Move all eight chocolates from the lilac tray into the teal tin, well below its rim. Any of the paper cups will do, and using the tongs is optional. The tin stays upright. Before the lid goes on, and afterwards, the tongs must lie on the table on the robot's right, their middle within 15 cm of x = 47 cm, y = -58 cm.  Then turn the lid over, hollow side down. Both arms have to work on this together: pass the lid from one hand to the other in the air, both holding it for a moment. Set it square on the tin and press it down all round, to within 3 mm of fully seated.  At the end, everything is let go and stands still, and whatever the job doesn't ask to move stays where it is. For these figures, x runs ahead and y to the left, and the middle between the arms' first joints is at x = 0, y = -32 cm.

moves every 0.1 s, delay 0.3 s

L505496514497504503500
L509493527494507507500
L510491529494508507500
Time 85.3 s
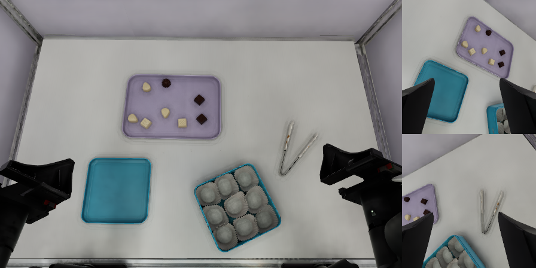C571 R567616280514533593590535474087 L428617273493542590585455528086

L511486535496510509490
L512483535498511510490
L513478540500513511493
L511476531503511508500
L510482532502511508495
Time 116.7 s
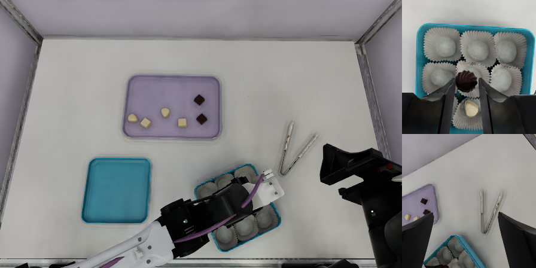C571 R567617280514533593590535474087 L524667264564569532545500411029

L498505490500504501490
L499502493500503501490
L500498497
L500496500
L500496501
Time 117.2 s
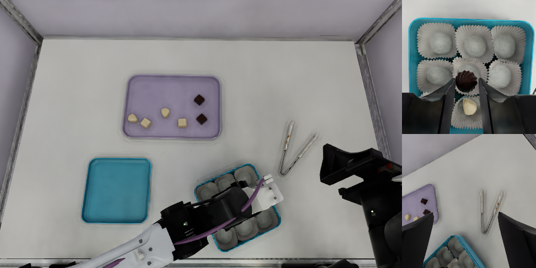C571 R567617280514533593590535474087 L523670261564571530542500409029

L500496501
L500497501
L500497501
L500497501
L500497501
L500497501
L500497500
L501502500499500500490
L501508500499500502490
L501515500498500503490
L501521499497500505490
L501526499497500506490
L502530499496500507490
L502526500497500506490
L503521500497500505490
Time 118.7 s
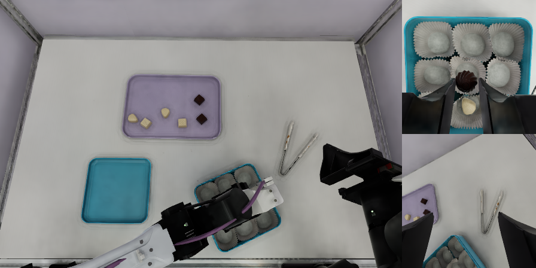C571 R567617280514533593590535474087 L523671261563572529541500409029

L504513501498500503490
L504509501
L505507501499500501514
L505506501499500501508
L505506501499500501507
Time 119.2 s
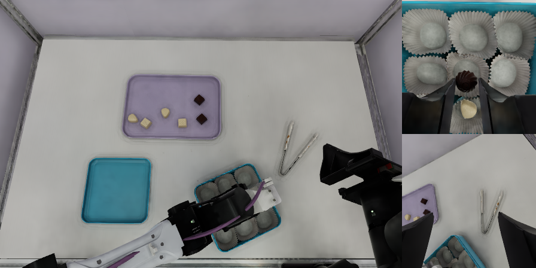C571 R567617280514533593590535474087 L522677260559576527541500409029

L505506501
L504506501
L502505500
hold
L501495500500500499500
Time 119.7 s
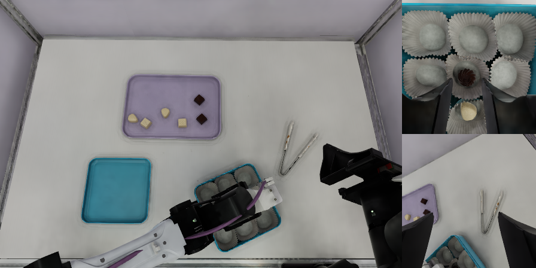C571 R567617280514533593590535474087 L523678261559576527541500409037

L500491500501500498500
L500482500502500496500
L500474500503500494500
L499455501505500490500
L499438502507500486500
L491445515508500491500
L483463528508500498500
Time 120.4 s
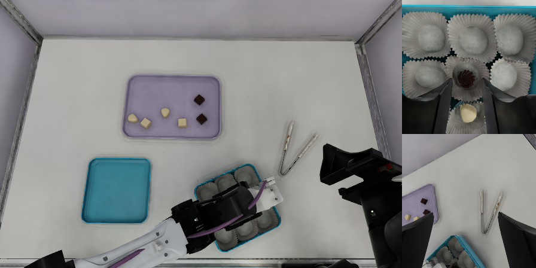C571 R567617280514533593590535474087 L524677261560576527541500409037

L477484538507500506500
L470499545506500511500
L468505543505501514500
L468511540503503516500
L474512527502503514500
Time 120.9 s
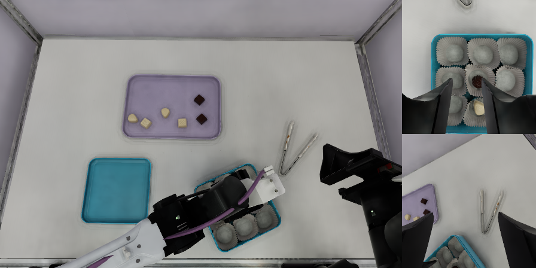C571 R567617280514533593590535474087 L522660269567566534542505409037

L472511526501503513500
L470510526501504513500
L466509533500503514500
L471508528500502512500
L468510525499503512500
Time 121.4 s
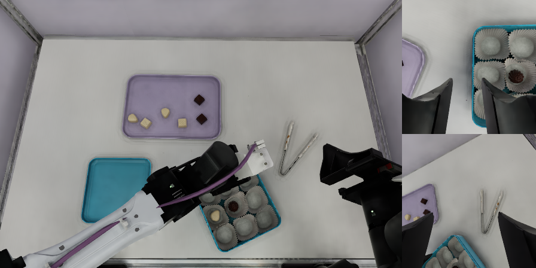C571 R567617280514533593590535474087 L514662283558572537540514409037

L466511522498504512500
L462510527498504513500
L467508523498503511500
L466509521498504511500
L464509518497505511500
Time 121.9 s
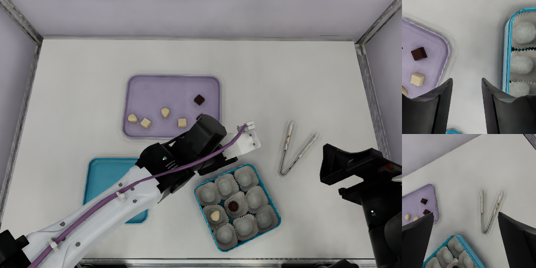C571 R567617280514533593590535474087 L505663295550578537537520409037

L459509522496505511500
L464508518496504510500
L463509516496504509504
L463509513495505509500
L458510515494506510500
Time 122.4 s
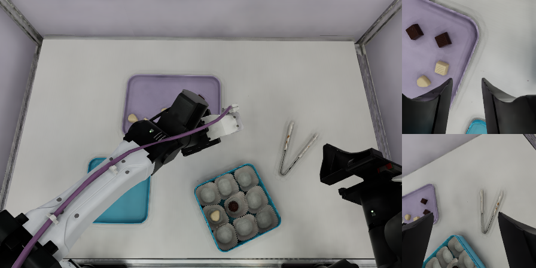C571 R567617280514533593590535474087 L494665307543583537533523409037

L463508513494504508500
L460509511494504508500
L460509507493505508500
L456509509492506508500
L462508507493504507500
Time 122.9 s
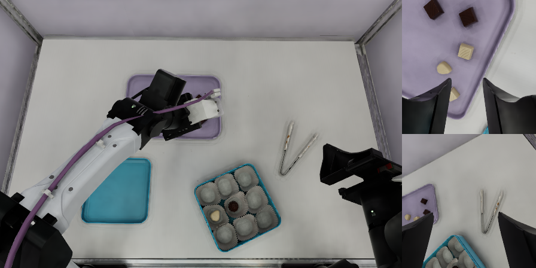C571 R567617280514533593590535474087 L481666316536587534529525408040

L460508505492505506500
L460509501491506506500
L455508504491506506500
L460508501492505505500
L460512498490505504500
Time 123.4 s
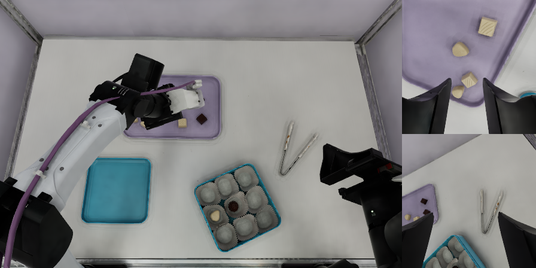C571 R567617280514533593590535474087 L469667323531590531525523406040

L464513494489506504500
L466514495489506503500
L466514494490504503500
L476510490491503502500
L485512488491503501500
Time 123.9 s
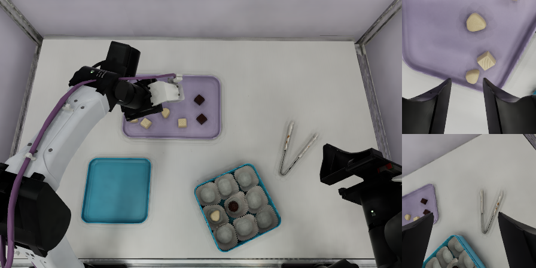C571 R567617280514533593590535474087 L455669328528593525520520404040

L492514488491503500500
L493517488490503500500
L492517487490502500500
L491515487491501500500
L491512487492500500500
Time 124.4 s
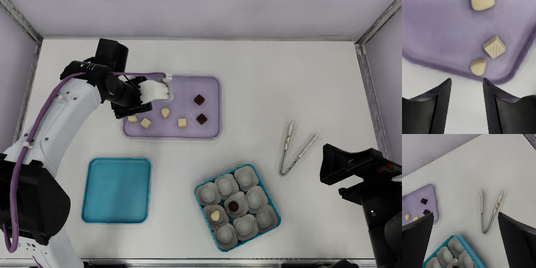C571 R567617280514533593590535474087 L449673330526594521517516403040

L492511488492500500500
L492513488491500500500
L492512488492500500500
L493508487492500500500
L493504487493500500500
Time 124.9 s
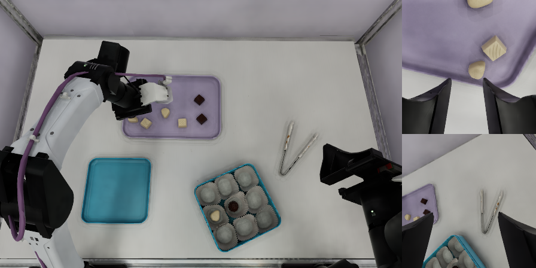C571 R567617280514533593590535474087 L448677329526595517517513402040

L494503487494500500500
L494503487494500500500
L494504487494500500500
L494504488494500499500
L496503490495500499500
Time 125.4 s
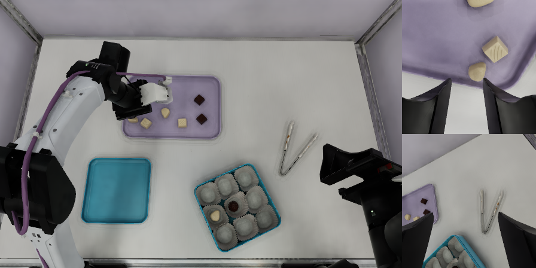C571 R567617280514533593590535474087 L447678330525595515517511402040

L498503493497501500500
L501502496
L502502498
L502502499
L502502499
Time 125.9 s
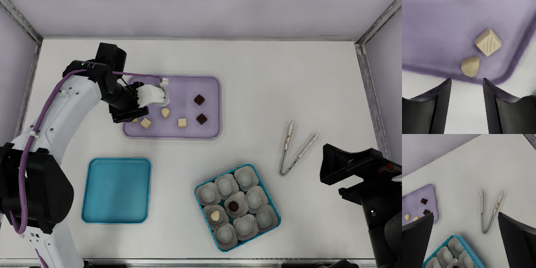C571 R567617280514533593590535474087 L445679327526596511517507402040

L502502499
L502502499
L501502499
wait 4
L500499502
L500499502
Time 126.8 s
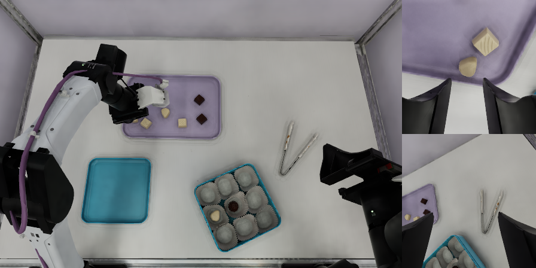C571 R567617280514533593590535474087 L445679326526596510516505402040

L501506502499500500500
L501514502497500500500
L501519501496500500500
L502521502496500500500
L502513504
L502507506500500500500
L502501506
L502501507
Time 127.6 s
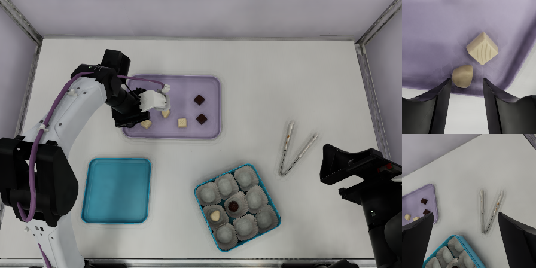C571 R567617280514533593590535474087 L445686325525597504516500401040

L502501507
L502501506
L502501506501500500469
L502501506501500500469
L502501504500500500477
L501501503500500500485
L500501501500500500485
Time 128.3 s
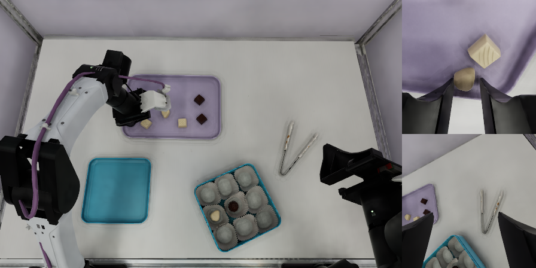C571 R567617280514533593590535474087 L445687325525597504516500401028

L500501500500500500485
L500482501504500499490
L500462502509500498490
L506440499514499497490
L511418496518499496490
L511424496517499496490
L520438491513498497490
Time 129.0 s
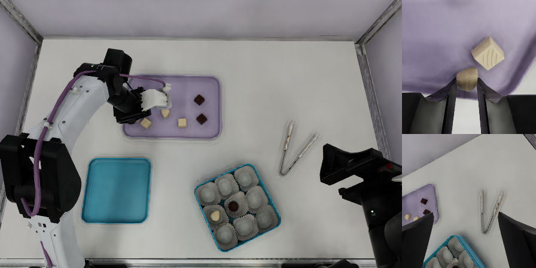C571 R567617280514533593590535474087 L445686326525597505516501401024

L526464482506496497490
L533480474501494498490
L526484477501494499490
L525478480503493499490
L524474481505492498490
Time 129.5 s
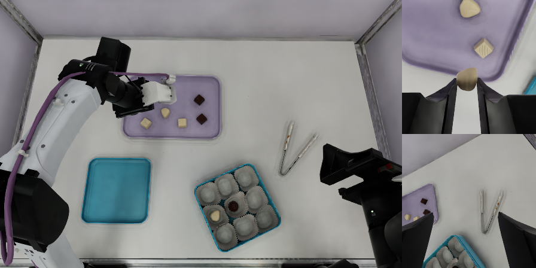C571 R567617280514533593590535474087 L454668325529594518515514402024

L527475479505491498490
L522477482504492499490
L524479479504493499490
L523480478504492498490
L524480475504491498490
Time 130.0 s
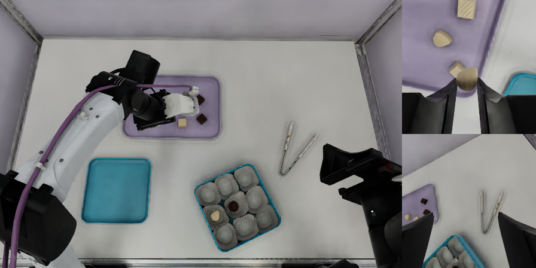C571 R567617280514533593590535474087 L467668316529594515516511402024

L519478480504491498490
L522478479505492497490
L521479477504491497490
L522480472504490497490
L518480478504491497490
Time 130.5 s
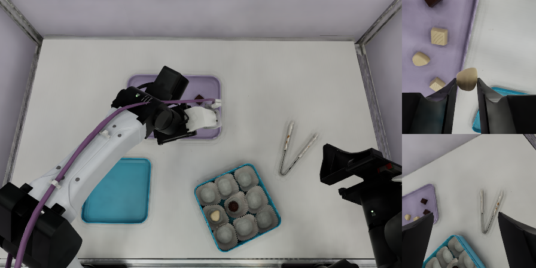C571 R567617280514533593590535474087 L480668306529595514518509402024

L519480476504492496490
L518480475504491496490
L519481471504490496490
L515480477504491496490
L517480474504492495490
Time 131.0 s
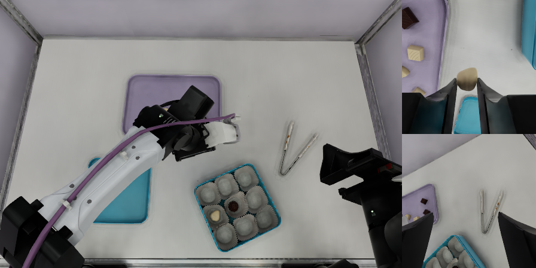C571 R567617280514533593590535474087 L490668296530595513522507403024

L516481474504491495490
L517482469504490495490
L514482475504491495490
L515481473504492494490
L513482473504491494490
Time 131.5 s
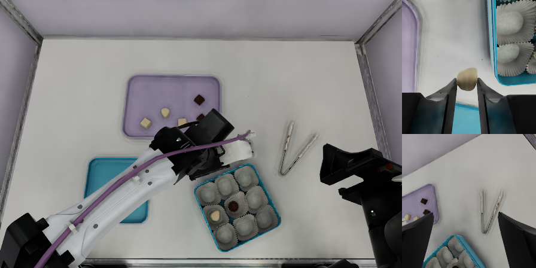C571 R567617280514533593590535474087 L499667284530594513526505404024

L514482469503490494490
L511482474504491494490
L512482472503491493490
L510483471503490493490
L511483467502490492490
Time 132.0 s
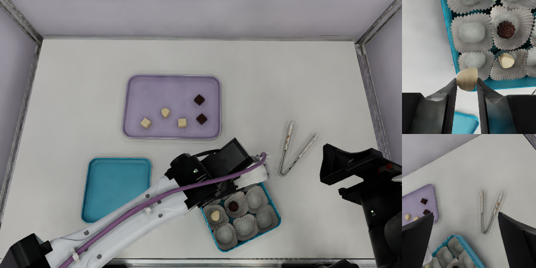C571 R567617280514533593590535474087 L507667270531594512529503404024

L509483474503491493490
L509484472502492492490
L508485474502491492490
L506486474502490493490
L506485476502491493490
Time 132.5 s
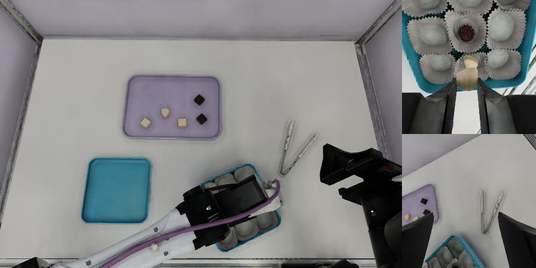C571 R567617280514533593590535474087 L512667255534594511531500405024

L505484485503492493490
L501490495503492495490
L499494501503493497490
L499497503503493498490
L499499503503494499490
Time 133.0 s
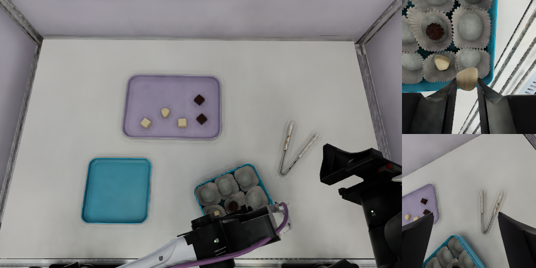C571 R567617280514533593590535474087 L516667243535593509534497406024

L499502503503495499490
L499505502502496500490
L498507502502496501490
L498508502502496501490
L498504503503496501490
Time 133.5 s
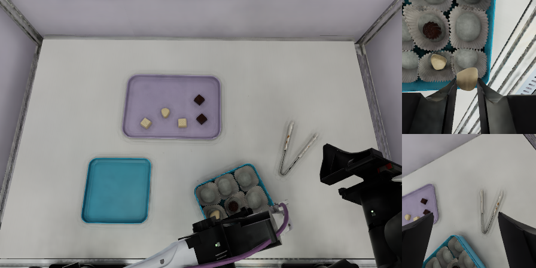C571 R567617280514533593590535474087 L516668242535593510538496407024

L498501504503496500490
L498499505503496499490
L498497506503496499490
L498497506503496498490
L498497506503496498490
